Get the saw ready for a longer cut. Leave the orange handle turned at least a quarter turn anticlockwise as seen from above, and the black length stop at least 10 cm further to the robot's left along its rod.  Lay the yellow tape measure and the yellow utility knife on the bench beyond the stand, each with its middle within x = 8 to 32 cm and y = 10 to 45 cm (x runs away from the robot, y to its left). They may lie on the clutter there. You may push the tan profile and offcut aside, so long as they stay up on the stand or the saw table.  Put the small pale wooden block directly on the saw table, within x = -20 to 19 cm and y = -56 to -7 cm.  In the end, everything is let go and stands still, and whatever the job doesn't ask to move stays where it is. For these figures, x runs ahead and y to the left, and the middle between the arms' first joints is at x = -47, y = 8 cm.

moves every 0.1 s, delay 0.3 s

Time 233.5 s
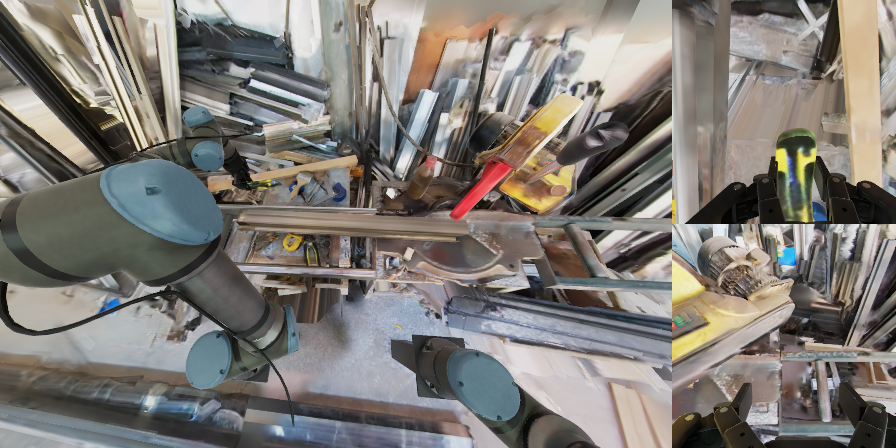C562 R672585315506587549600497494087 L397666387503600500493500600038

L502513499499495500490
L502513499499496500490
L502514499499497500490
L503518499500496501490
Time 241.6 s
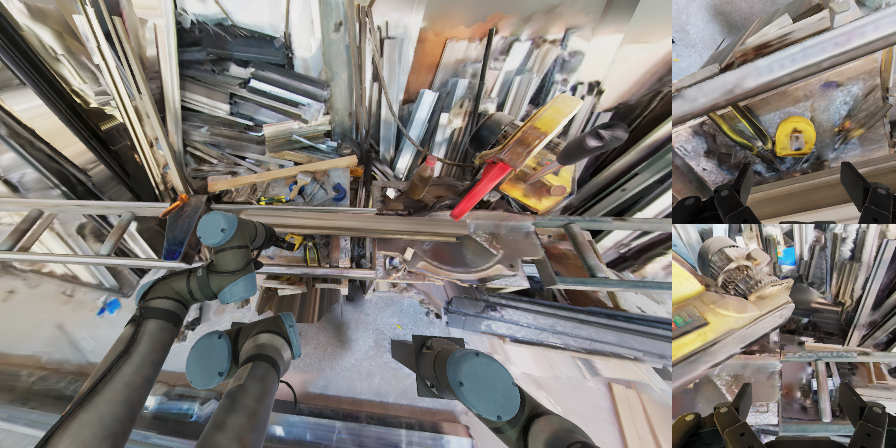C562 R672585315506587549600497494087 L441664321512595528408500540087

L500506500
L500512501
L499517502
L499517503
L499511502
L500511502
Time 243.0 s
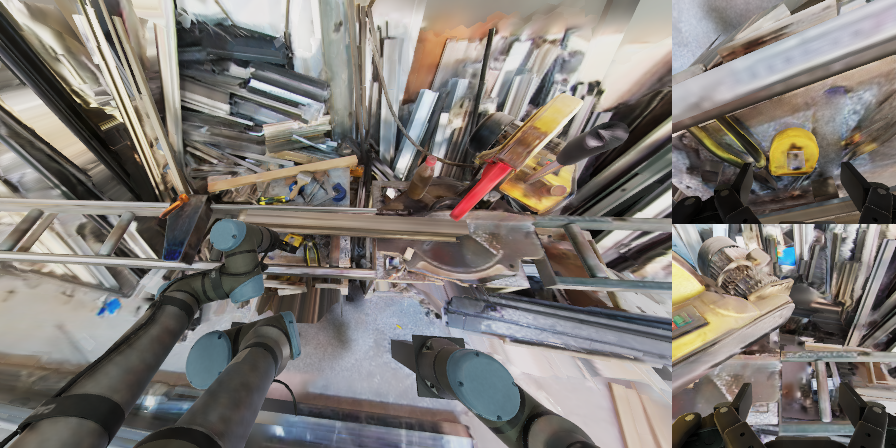C562 R672585315506587549600497494087 L440676323512595528408500540087

L500509501
L499509501
L500508502
L501507502
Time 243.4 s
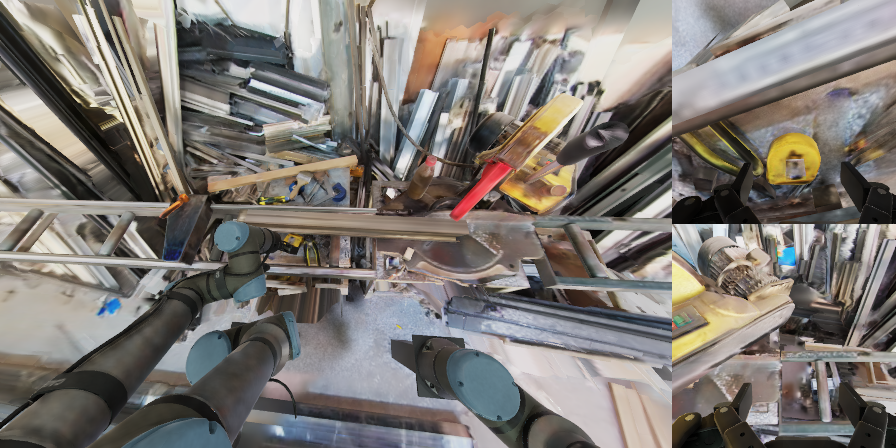C562 R672585315506587549600497494087 L440680323512595528408500540087

L502509502
L502508502
L501507502
L501506502
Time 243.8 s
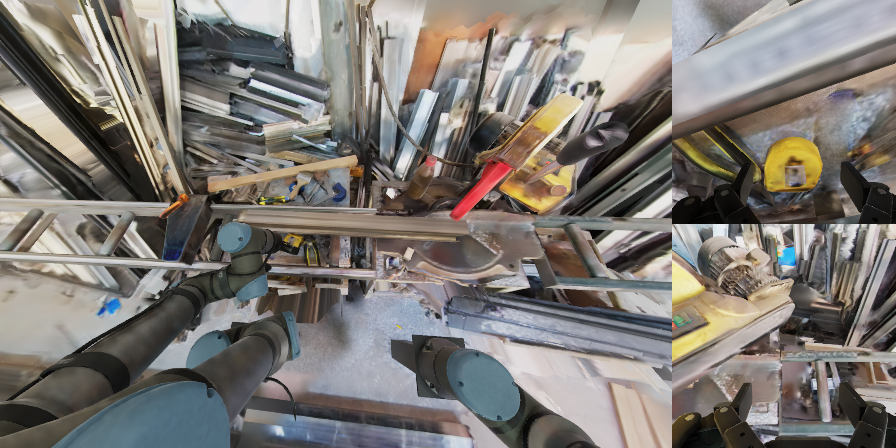C562 R672585315506587549600497494087 L440683324512595528408500540087

L501506502
L501506501
L501505501
L500504501
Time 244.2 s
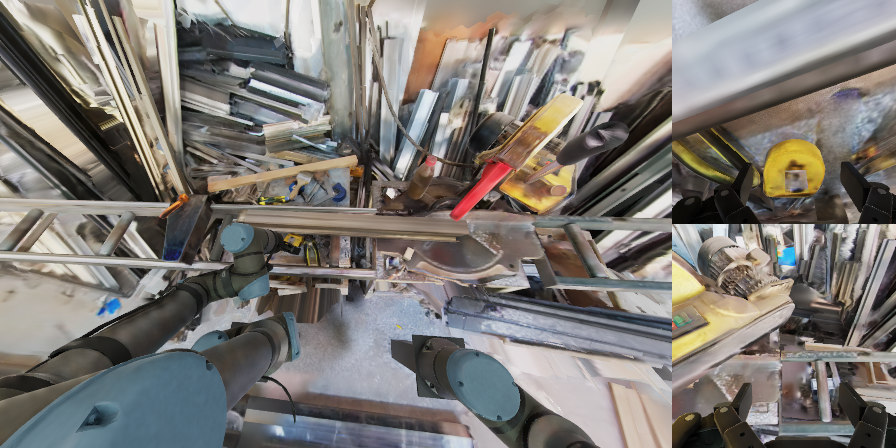C562 R672585315506587549600497494087 L440685325512595528408500540087

L501504501
L500503501
L501503501
L500503501
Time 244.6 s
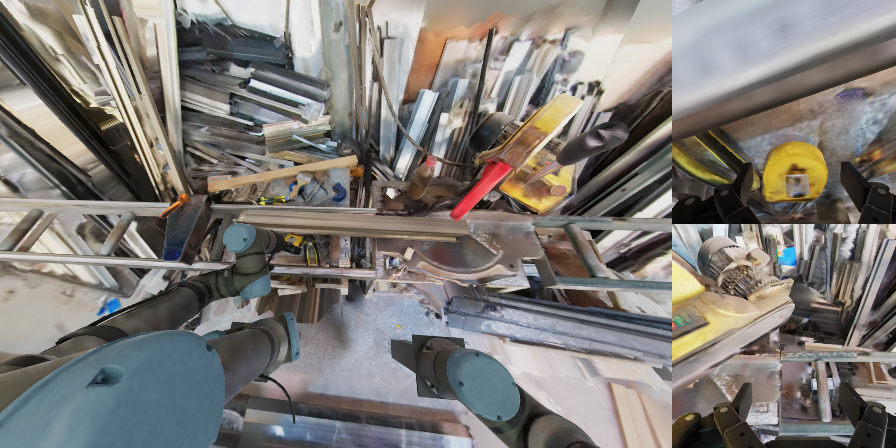C562 R672585315506587549600497494087 L441687326512595528408500540087

L500503501
L500503501
L500503501
L501503500
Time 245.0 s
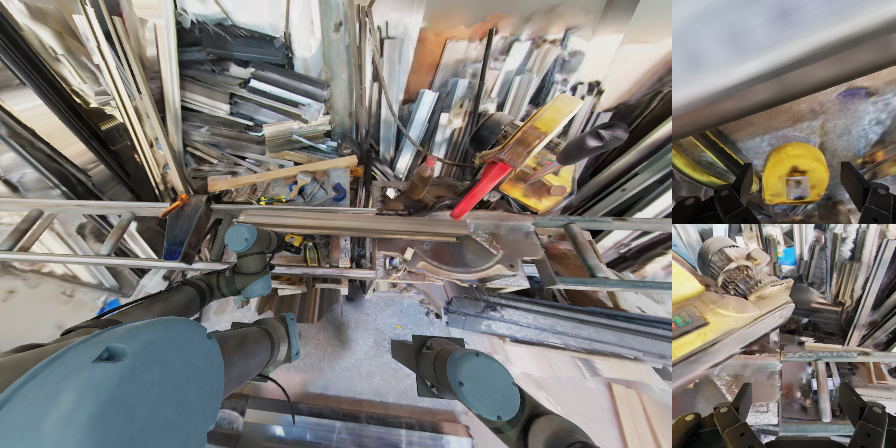C562 R672585315506587549600497494087 L441688326512595528408500540087

L501503500
L501503500
L500503501
L500502500
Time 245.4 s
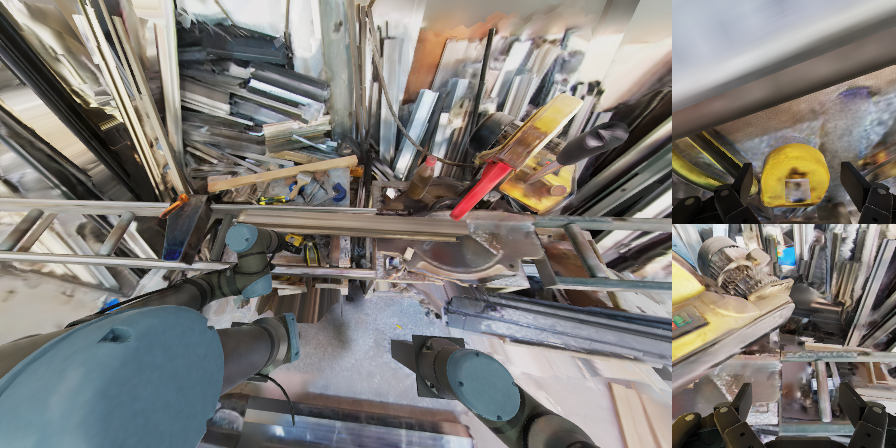C562 R672585315506587549600497494087 L441688326512595528408500540087

L500501500501500500460
L500500500501500500460
L500500500500500500460
L500500500500500500460
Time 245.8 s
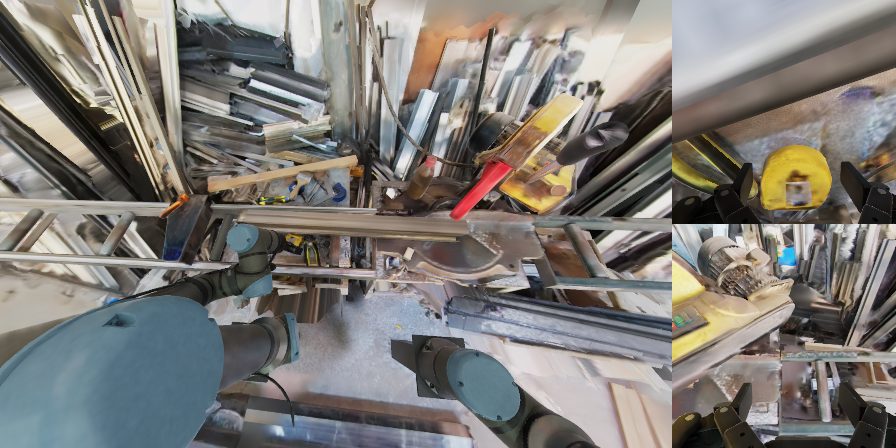C562 R672585315506587549600497494087 L441689327512595528408500540087

L500500500500500500460
L500500499500500500460
L500500500500500500460
hold
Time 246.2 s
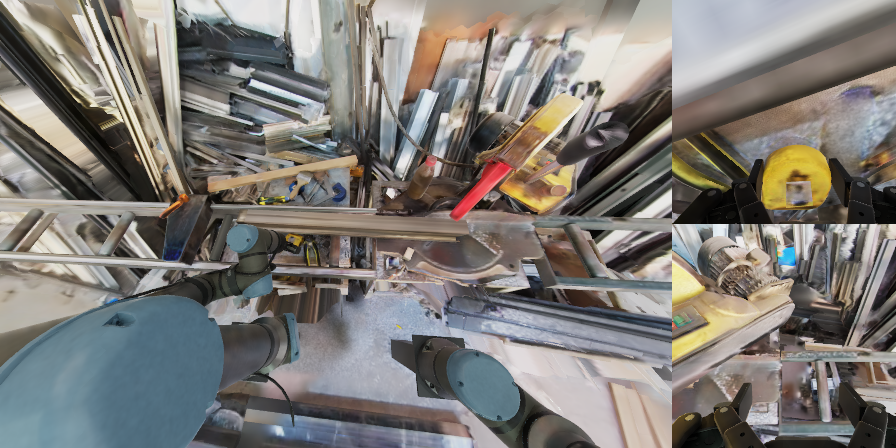C562 R672585315506587549600497494087 L441689327512595529408500540068

hold
hold
hold
L499495494500499500490
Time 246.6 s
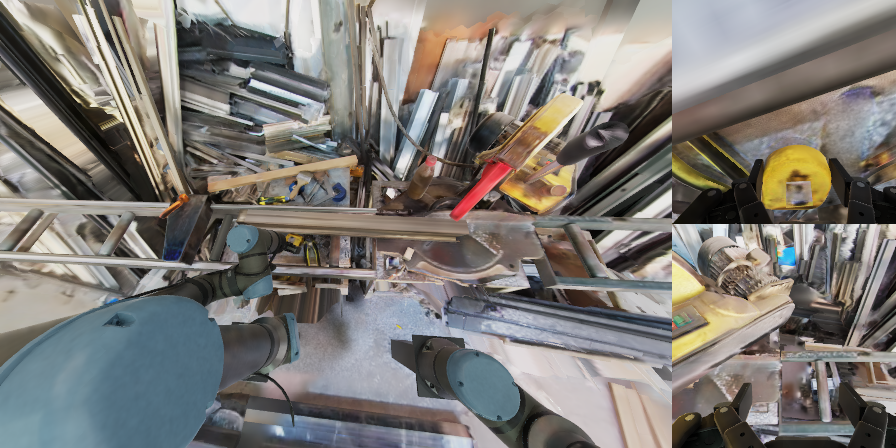C562 R672585315506587549600497494087 L441689327512595529408500540068

L498490488500497500490
L498480481500496500490
L498474478500496500490
L498463477
L498457477500497500490
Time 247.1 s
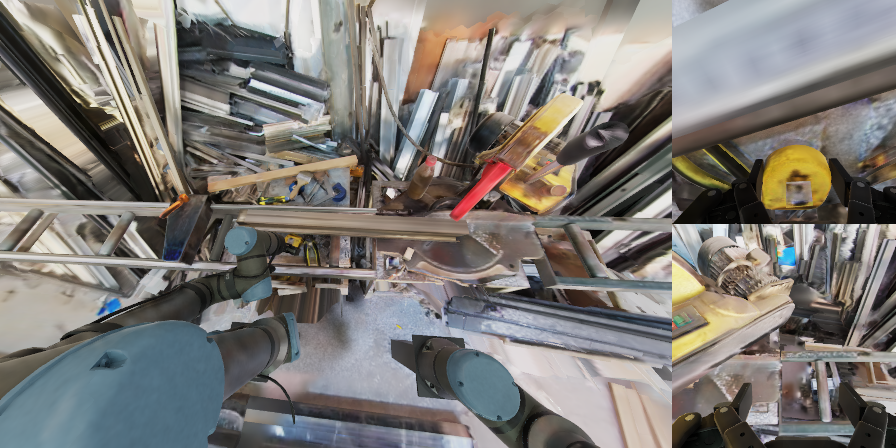C562 R672585315506587549600497494087 L441687324512595529408500538068

L498447483
L499442486
L499438491
L500438492501499500490
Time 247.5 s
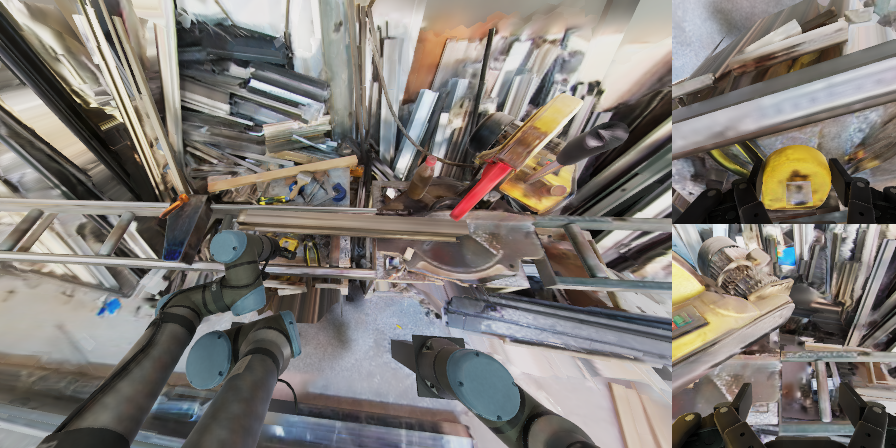C562 R672585315506587549600497494087 L440674316511595529406500535068

L499460497
L500482499
hold
hold
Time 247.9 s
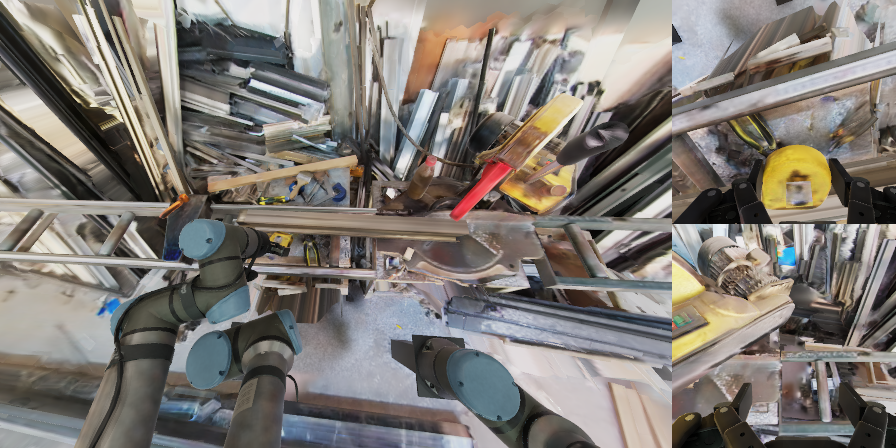C562 R672585315506587549600497494087 L440653312510595529406500534068

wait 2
L499498503
L496495510500499500490
L492491522500498500490
L488488535500496500490
L484488547500495500490
L481489558499494500490
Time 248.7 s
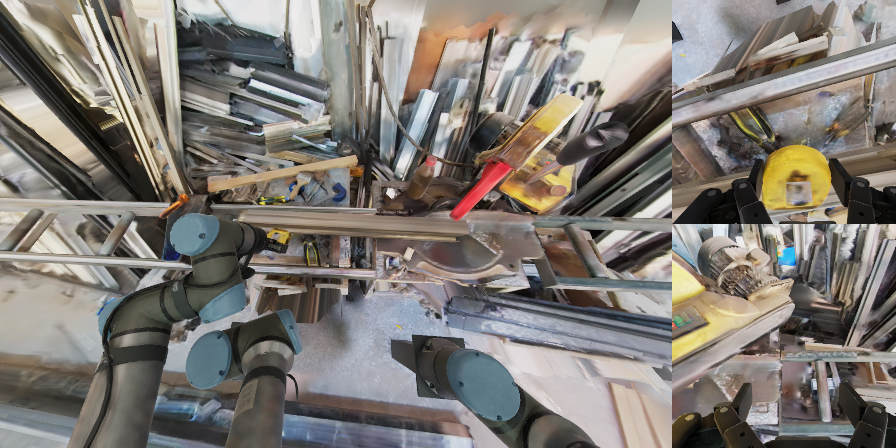C562 R672585315506587549600497494087 L439650314510595530405500533068

L479494567499494500490
L478500575500494500490
L477509580500493500490
L477517583500493501490
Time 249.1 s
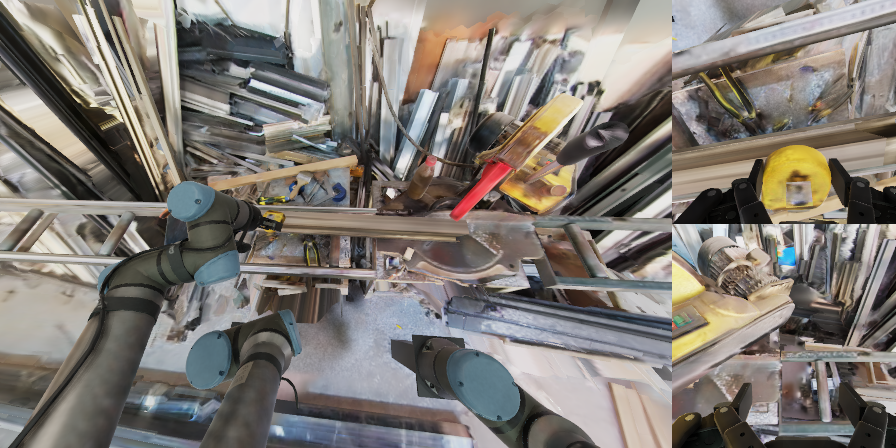C562 R672585315506587549600497494087 L433646331509595530404500527068

L478526583500493501490
L480535580500493500490
L482541575500493500490
L485543567500494500490
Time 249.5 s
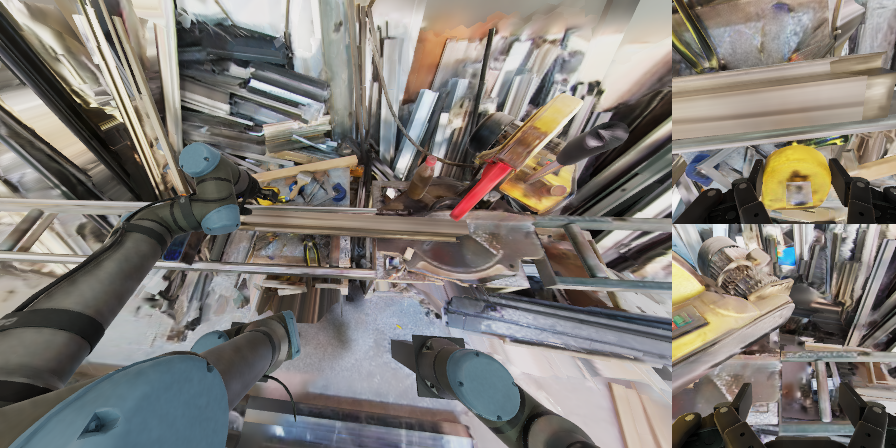C562 R672585315506587549600497494087 L425649360506595530402500518068

L487543557500495500490
L490539545500496500490
L493531533500497500490
L496519520
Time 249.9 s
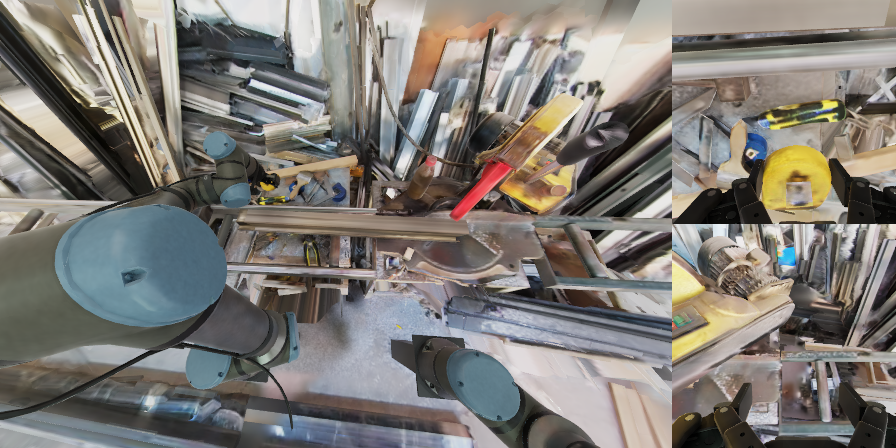C562 R672585315506587549600497494087 L418664386503595531401500510068

L498508509
L499502503
hold
hold
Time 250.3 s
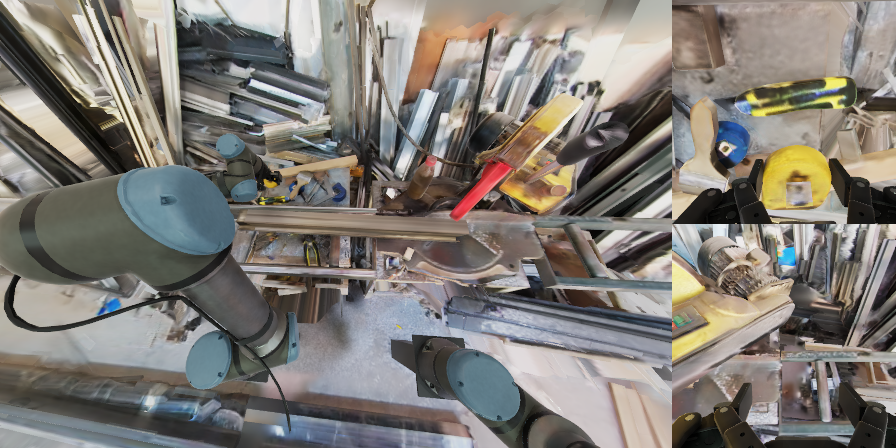C562 R672585315506587549600497494087 L416674397502595531400500507068

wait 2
L500506500
L500511500
L500515499
L500511499
L500510499
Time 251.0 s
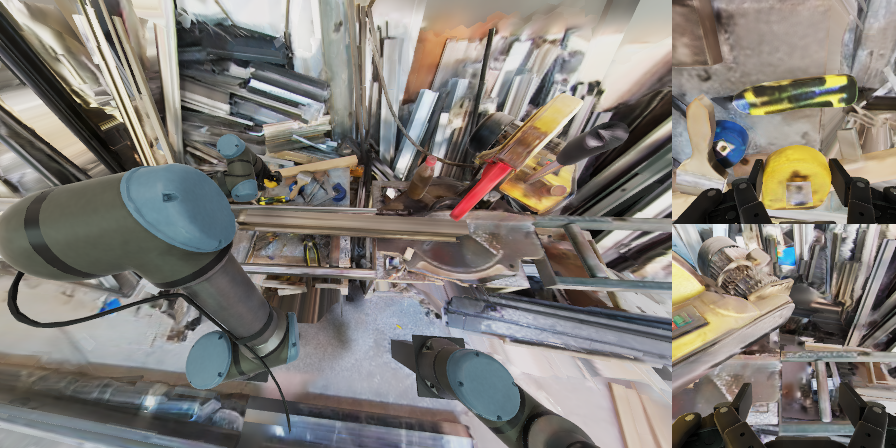C562 R672585315506587549600497494087 L416675398502595531400500507068

L500510500
L500511499
L500510499499499500490
L501507499
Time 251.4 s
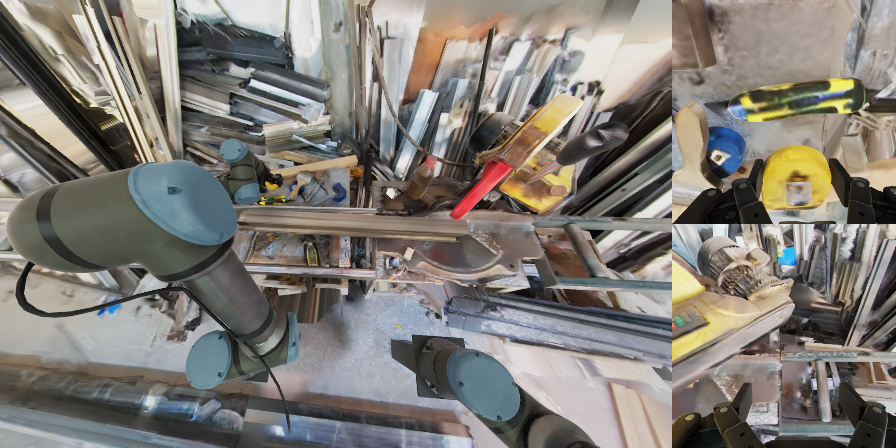C562 R672585315506587549600497494087 L416679398502595531400500507068

L500507500
L501506500
L500507500
L500506500
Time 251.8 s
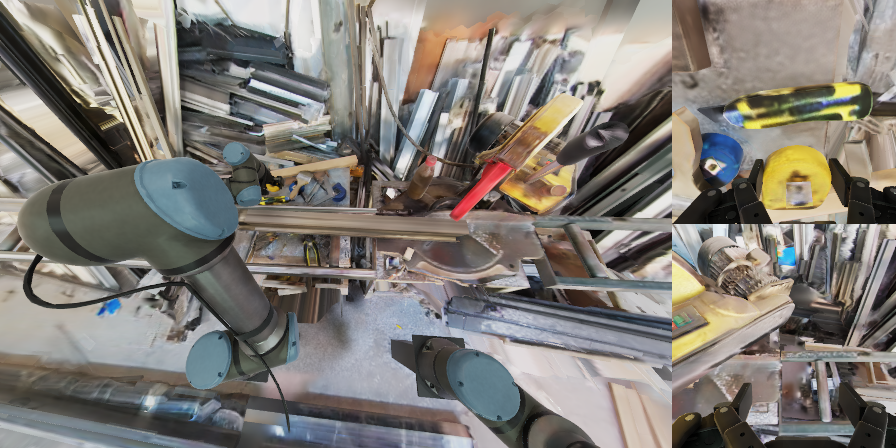C562 R672585315506587549600497494087 L416682398502595530400500506068

L500506499
L500504499
L500504499
L500504499
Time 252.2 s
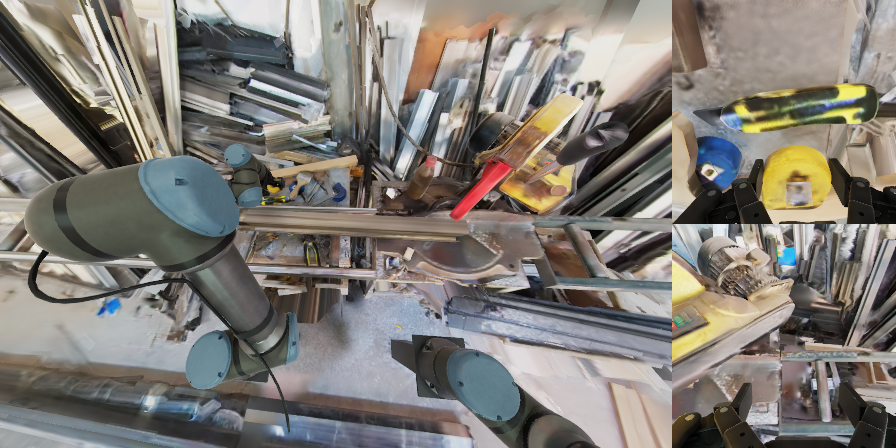C562 R672585315506587549600497494087 L416684398502595530400500506068

L500505499
L500504499
L500504499
L500504499
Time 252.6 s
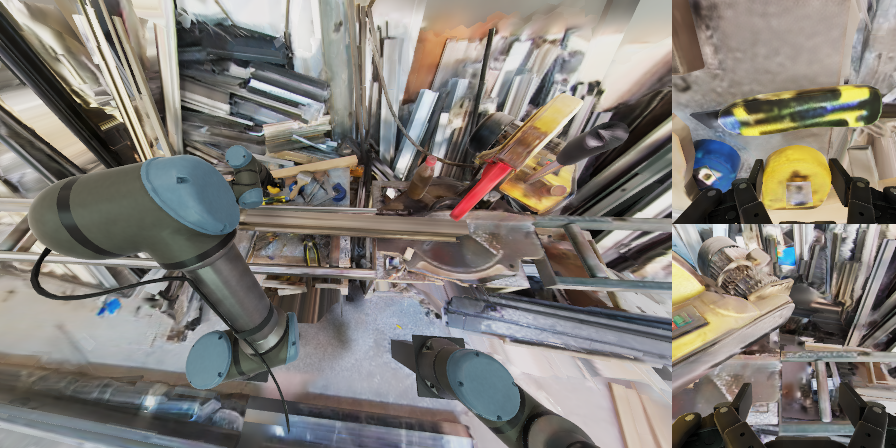C562 R672585315506587549600497494087 L416686398502595530400500506068

L500504499
L500503499
L500503499
L500503499
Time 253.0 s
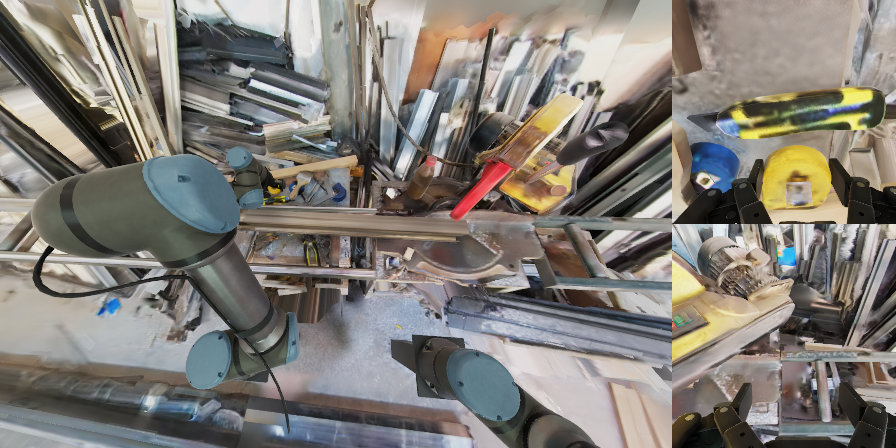C562 R672585315506587549600497494087 L416687398502595530400500506068

L500504500
L500503500
L500503500
L500502500501500500490
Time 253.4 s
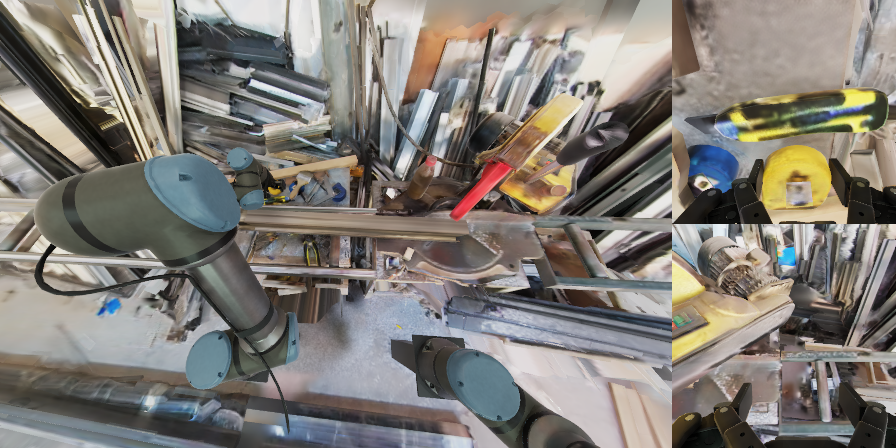C562 R672585315506587549600497494087 L416688398502595530400500506068

L500503500
L500502499
hold
hold
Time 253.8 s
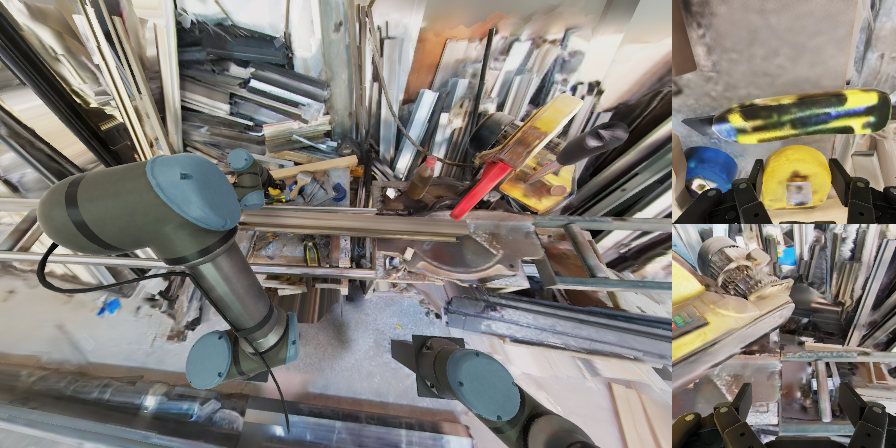C562 R672585315506587549600497494087 L416689398502595531400500506068

hold
L500500499500500500514
L500500499500500500513
L500500499500500500513
L500499500500500500509
